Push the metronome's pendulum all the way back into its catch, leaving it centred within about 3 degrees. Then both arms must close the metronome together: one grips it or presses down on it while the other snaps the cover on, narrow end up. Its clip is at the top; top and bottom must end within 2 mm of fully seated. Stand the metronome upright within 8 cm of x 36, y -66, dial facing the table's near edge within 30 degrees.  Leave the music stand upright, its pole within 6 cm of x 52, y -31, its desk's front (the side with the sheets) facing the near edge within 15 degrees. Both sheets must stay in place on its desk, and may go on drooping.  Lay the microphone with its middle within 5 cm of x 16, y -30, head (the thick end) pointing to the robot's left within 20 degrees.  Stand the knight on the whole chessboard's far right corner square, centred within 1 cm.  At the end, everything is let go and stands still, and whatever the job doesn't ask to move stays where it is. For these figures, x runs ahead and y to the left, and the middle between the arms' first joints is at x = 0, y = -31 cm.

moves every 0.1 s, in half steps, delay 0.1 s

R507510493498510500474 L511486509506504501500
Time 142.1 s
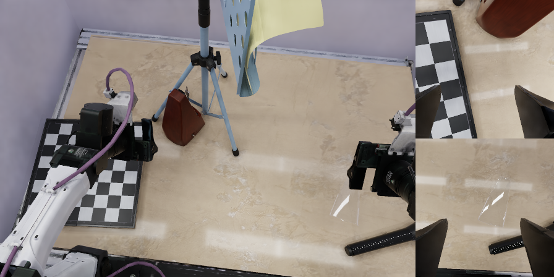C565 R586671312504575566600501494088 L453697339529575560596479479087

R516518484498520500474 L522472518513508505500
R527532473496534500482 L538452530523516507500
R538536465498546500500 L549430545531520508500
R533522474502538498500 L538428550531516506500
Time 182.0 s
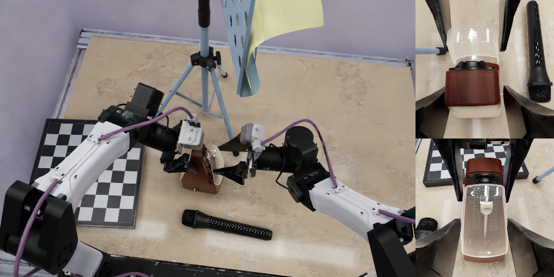C565 R501687324402512515515500599056 L492691326585550485483499401060

R502506498
R502506498
R498506498498502502490
R492506499500502504490
R486506502501502506490
R484510502
R488512501
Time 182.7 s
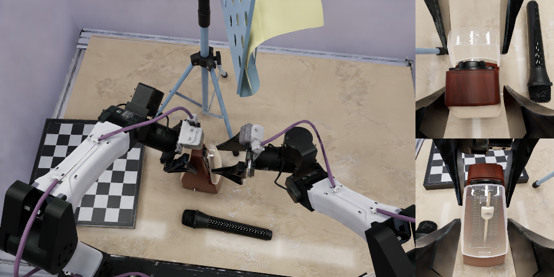C565 R499687324401510514514499599056 L492691326585550485483499401060

R494508503496506502490
R499506506498506500490
R501510506498506500490
R501514506496506498490
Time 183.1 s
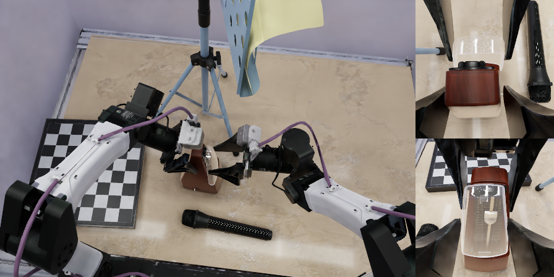C565 R498687324401509513513499599056 L492691326585550485483499401060

R503518506496506498490
R503522506496506498490
R502520504
R502518504498504500490
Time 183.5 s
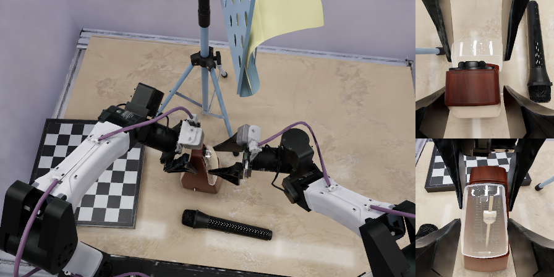C565 R498687324401509513513499599056 L492691326585550485483499401060

R500514502498504502490
R500512502498504504490
R500512502498504504490
R500512502
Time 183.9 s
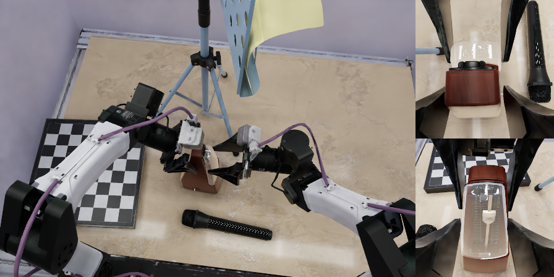C565 R498687324401507514514499599056 L492691326585550485483499401060

R500512502
R500512502
R500512502
R500512500
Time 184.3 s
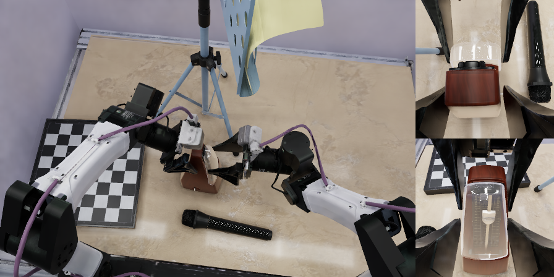C565 R498687324401505514514499599056 L492691326585550485483499401060

R500510500
R500510500
R500510498
R500508498
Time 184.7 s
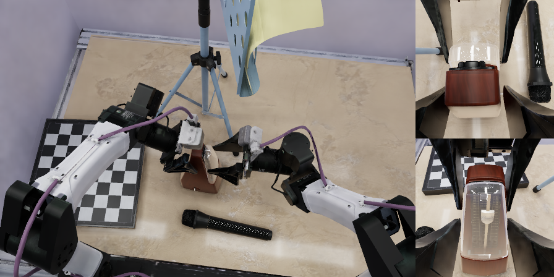C565 R498688325401505515515499599056 L492691326585550485483499401060

R500508498
R502508498
R500508498
R500508498
R502508498
R502508498
R500508498
R502508498
R498508498495500493490 L504500500
R494508499495500489490 L506502499
R490508499494500483490 L508502499
R486508502494500481490 L510504499
R486508500495498478490 L506504499
R488508499495498478490 L506504499
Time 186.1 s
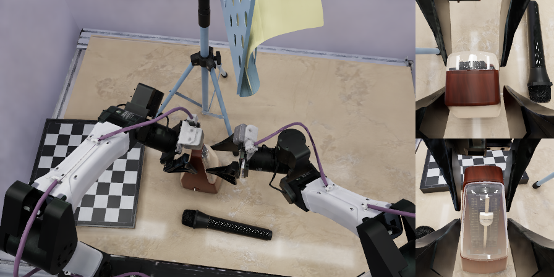C565 R497688325402512516516500599056 L492691326585550486484500401060

R484508500495498478490 L506504499
R482510500495500478490 L506504499
R484508500496500482490 L506504499
R486508498496500486490 L506504499
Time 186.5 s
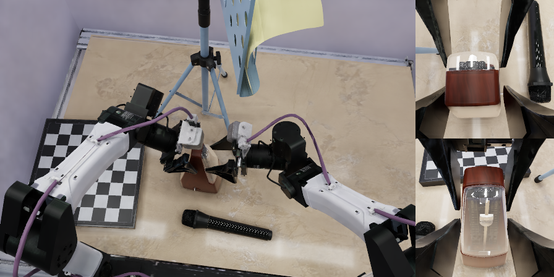C565 R496688326403520515515500599056 L492691327585550486484500401060

R486508498497500490490 L506504499
R486508498497500494490 L508504497
R488508497 L508504497
R488508497 L508504497
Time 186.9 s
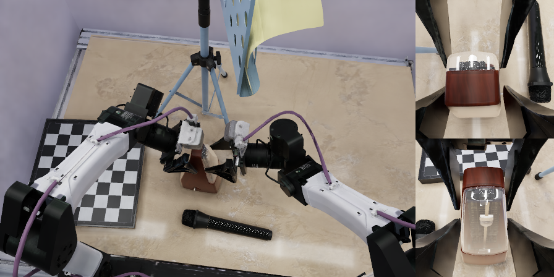C565 R496688326403521515515500599056 L492691327585550486484500401060

R488508497 L508504499
R488508497 L508504497
R488508497 L506504499
R488508497 L506504499
R488508497 L508504497
R488508497 L508504497
R488508497 L508504497
R494504499500500498532 L504502500500500500529
R500498498500500500532 L500500500500500500529
R500498498500500500530 L500498500500500500527
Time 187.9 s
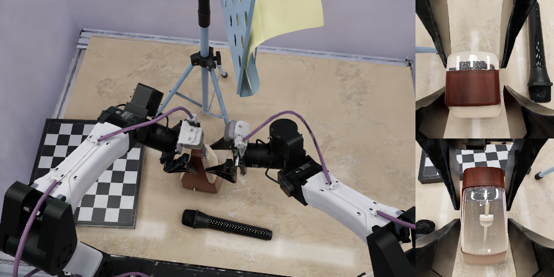C565 R495690325404524515516502599084 L491695326583554486486495401085

R505484505504498504500 L509476507507504491500
R504470514509500507500 L502448516515506486500
R504466516511498509500 L486432518514506484500
R502464516511498509500 L470414522516508484500
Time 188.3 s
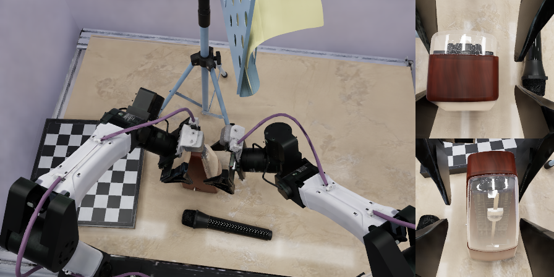C565 R496693323405527515516504599087 L489697324581556485488491401087

R502464516511498509500 L459396525518508482500
R500468516510498503500 L463386524520510480500
R495470513510498497500 L472390519520512480500
R491472511507496493500 L484398514520514478500
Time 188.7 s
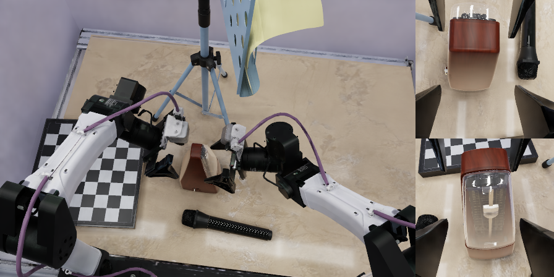C565 R496692325405527515517503599087 L479689327580558486490489401087

R491476507505496493500 L495412511520514478500
R488486503503496490500 L501418512519512476500
R488494501502498486500 L504420514519510476500
R486494502502498484500 L506420519521508475500
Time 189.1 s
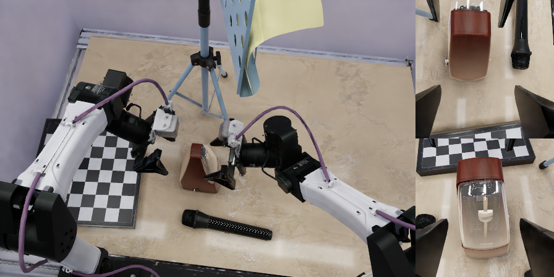C565 R496691325406531514516502599087 L475684326579558483488488401087

R488496503502498486500 L508422521523508475500
R492500503501500488500 L512428521523508475500
R490506503498500480500 L519434522523508475500
R486508504497498474500 L521440524523506475500
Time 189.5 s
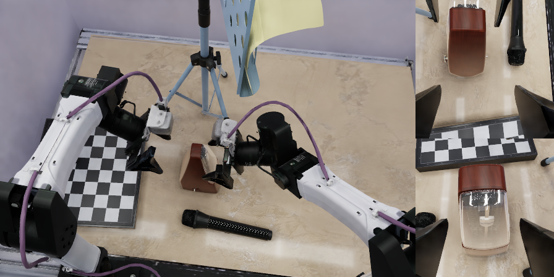C565 R495692325408537514516502599087 L473682326579558482487487402087

R482504504497498472500 L523442524525506475500
R488508501497498470500 L523442526525504475500
R498512496497498476500 L523442526525504475500
R502510496498498484500 L523446524523504475500
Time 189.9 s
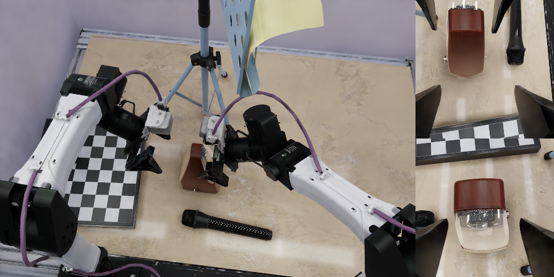C565 R492692326413548512514502599087 L473680327580557482485490402087

R502506496499500492500 L520456516518502480500
L515470508512502484500
R494494503 L510480503507500489500
R494492501 L506484501505500493500
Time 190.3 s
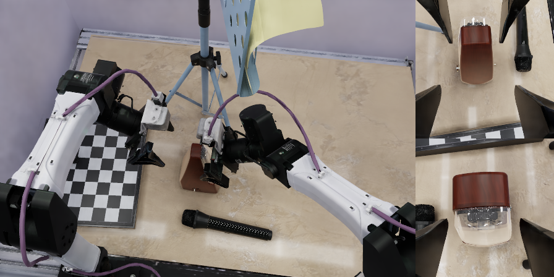C565 R493694326415551511515503599087 L475676329584552484483497401087

R494492501 L502488500
R494490503 L500494500
R496492504
R498496502
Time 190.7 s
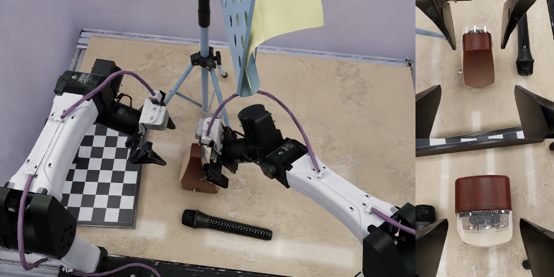C565 R492693326415551511515502599087 L476674329585550485483499401087

R500500502 L498504500
L498504500
L498504500
hold
hold
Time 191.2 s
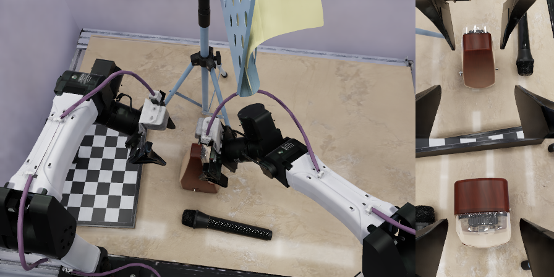C565 R492693326415551511514502599087 L476674329585550485484499401087

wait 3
R500498500500500500460 L482510502501492508460
R500498500500500500460 L466514504501482512460
R500498500500500500460 L440524505501470522469
R500496500500500500460 L424534501497460529500
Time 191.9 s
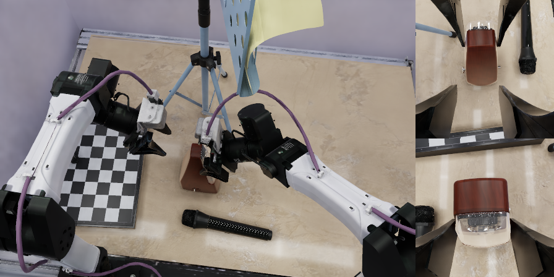C565 R492693326415551512515502599062 L472674330585552492490501401047

R500496500500500500460 L414544502494456533500
R500496500500500500460 L410552504492452535500
R494466503507498505490 L418552505490456533500
R489436507511496511490 L428550504490460531500
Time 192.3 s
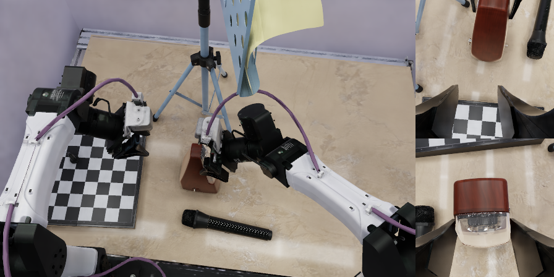C565 R492693326415552511514502599062 L460677331577563509511501401046

R483408510516494514490 L434544506489464527500
R481404512518494518490 L450538504490472521500
R491398513520500520490 L440542503489468523500
R505400509520504520490 L428546502487462528500
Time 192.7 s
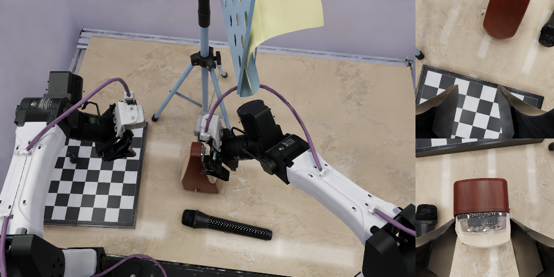C565 R492690326416553511514503599062 L452680332568570518525501403046

R536404502520514518490 L413550500483456530500
R564400499520522520490 L407550501482452532500
R560406497520520520490 L430542500485462526500
R566414500518524520490 L436542499485466524500
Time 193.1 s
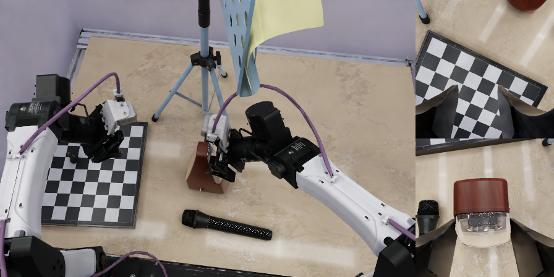C565 R500686324417553518521501598062 L441684333555579527544499410046

R567426504518526518490 L437540497484468522500
R570440498516528516490 L433540498484466522500
R577440501518532516490 L431544498482464522500
R579434507520534516490 L431546498480464522500
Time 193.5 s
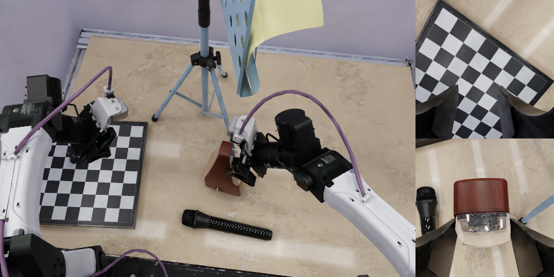C565 R513684323420553529535501594062 L433686334544584531557500418046

R578436511520534516490 L433548498478464521500
R580440515520534516490 L429552498476464521500
R582448517520534514490 L428552500476462521500
R580454513518534514490 L430548502476464521500
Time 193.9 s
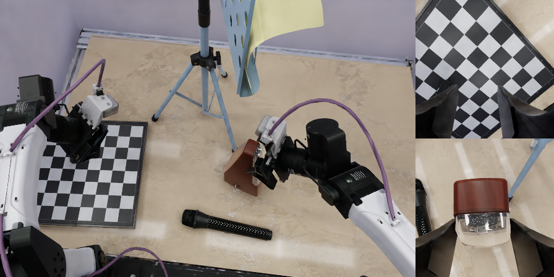C565 R526682323426551544551499586062 L424690334533590530569499428046

R582456515518534512490 L428542502478464519500
R584456514518534512490 L428538504478464519500
R580456517519532510490 L428530508480464520500
R583460519519534510490 L428528508480464520500
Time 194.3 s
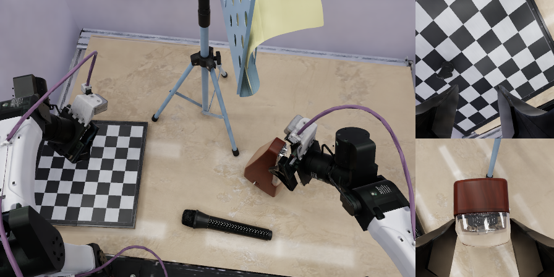C565 R541681324435551556565499576062 L415694334523594525580497440046

R583462519519534508490 L430528506480464518500
R578464517519532508490 L432530502480466516500
R581464519519532508490 L438528501480470514500
R583464521521534506490 L447524498482474514500
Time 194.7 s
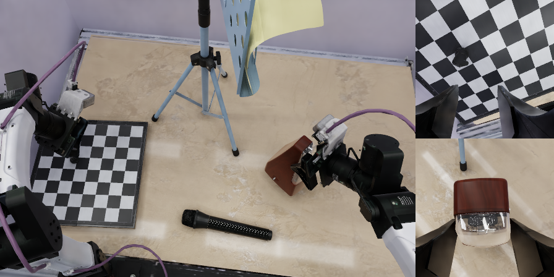C565 R554682325446551567578499563062 L407697336514597521588497453046

R581464521521532506490 L457520497483478512500
R583464521521532504490 L469518494485484510500
R585462522521532504490 L479514492487490508500
R581462523523532503490 L487514491489494507500
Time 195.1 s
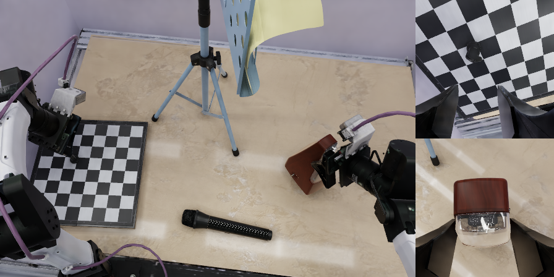C565 R568682326459552575588499548062 L403698336510598518592498460046

R583464523522532501490 L489512491491494505500
R585464522522532501490 L491512491493496505500
R583458525524532499490 L491512491493496505500
R588458526526532499490 L491512493493496505500
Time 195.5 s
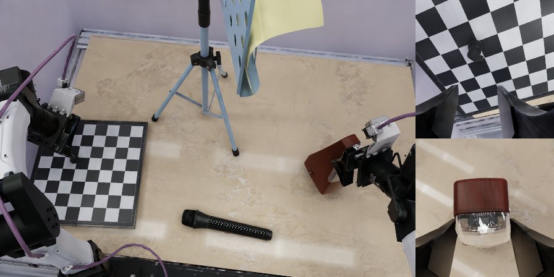C565 R582683326472553580595500533062 L402699336509598517592499461046

R592458530526534497490 L493510495494498503500
R584458533526530497490 L498508496
R585462534526530495490 L500502496
R583464537528530495490
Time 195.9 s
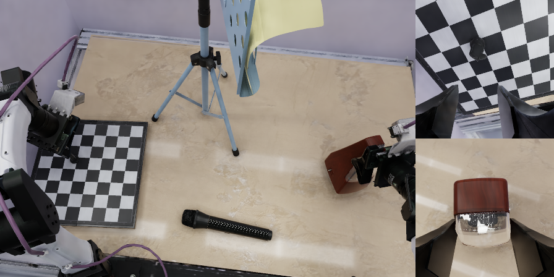C565 R594684326486554583599500516062 L401700336507599515592499462046

R569468536527524493490
R555474536529518493490
R531488529525510493490
R519498524522506495490
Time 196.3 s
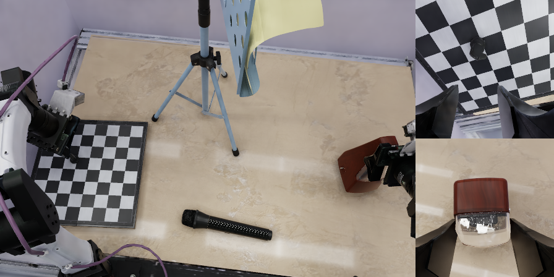C565 R601688327494554584600500507062 L401700336507599515592499462046

R514496520520504496490
R515490522520504496490
R515482524522504495490
R514484520518504496490
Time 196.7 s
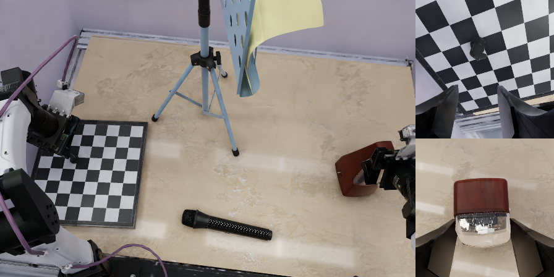C565 R601692326494555584600501506062 L401700335507599515592499462046

R512488517516504496490
R509494511512504499490
R509498509510504499490
R509504505506504499490
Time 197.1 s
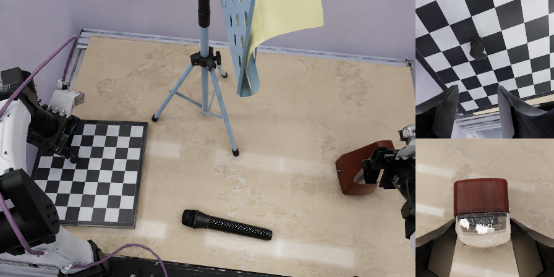C565 R602692327495554584600501506062 L401700335507599514592499462046

R508504503506504499490
R509504505506504499490
R509504505506504499490
R509504505506504499490
R509504505506504499490
R509504505506504499490
R506504503506504499490
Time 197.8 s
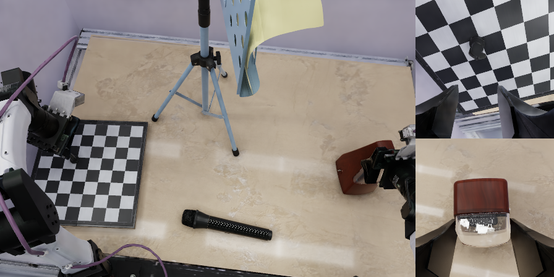C565 R602692327495553585600501505062 L401700335507599514592499462046

R504502504
hold
hold
hold
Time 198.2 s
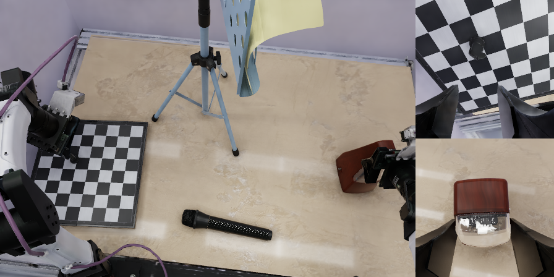C565 R602693327496552586600501504062 L401700335507599515592499462046

R502500498500502500526 L500502502500490500495
R502500498500500500526 L500504502500480500495
R500500496500500500525 L500506502500464500500
R497500494 L500508504500452502500
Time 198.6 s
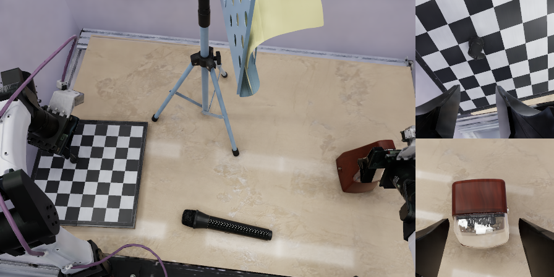C565 R603692328497551586600500504087 L402700335507599514594498467041

R497488476 L497508506500444502500
R499474458 L493508509501440506500
R497454438 L491506511503438506500
R491442426496496502500 L491508511501438508500
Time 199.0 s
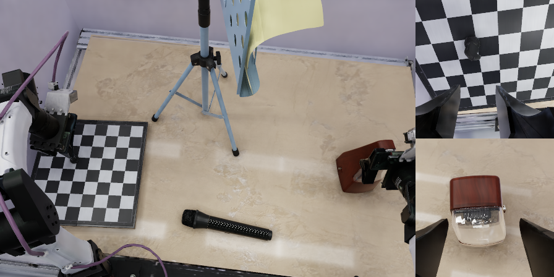C565 R605689324500549587600499500087 L403701334505599514600496491041

R481458444493492505500 L489506511503452508500
R466460450493486507500 L489506511503452508500
R454468449493480509500 L489508511503450508500
R429484446497472508500 L489508509501446508500
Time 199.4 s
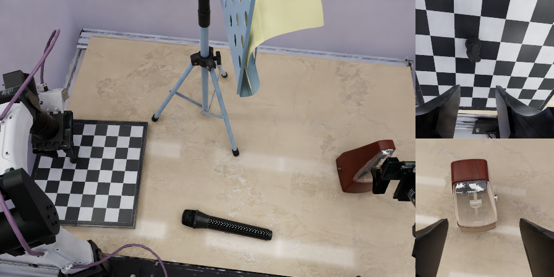C565 R604683317500550587600498501087 L403703334501599514599497513041

R407492448503464508500 L489506511503446508500
R405502459503464508500 L487506512503452508500
R394526468499458510500 L487506510503456508500
R390540474497458512500 L487506510501456508500
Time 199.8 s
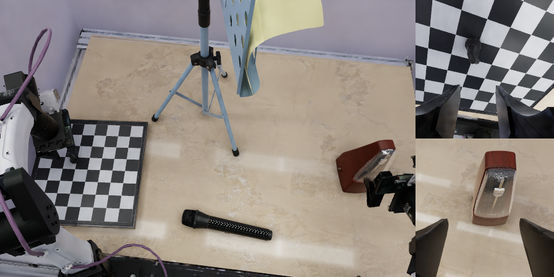C565 R595679311491544589599495512087 L404703335498599514594497534041

R387544479497456512500 L487506510501458508500
R389536497501456510500 L485510512501460508500
R395518518507454509500 L485514512501464508500
R409506531509460509500 L485516510501468508500
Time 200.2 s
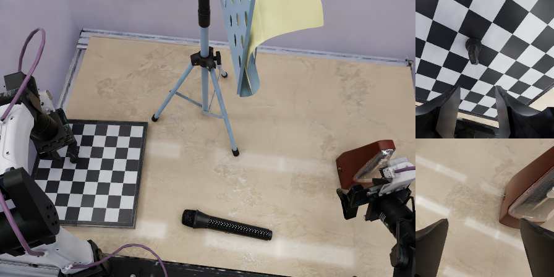C565 R579686310471544585594497533087 L404704335496599513587497549041

R423504547507464511500 L483526510501476508500
R428502559507466511500 L481536512501484508500
R429496569509464511500 L480542514501488510500
R443490551507472509500 L480534516501492510500
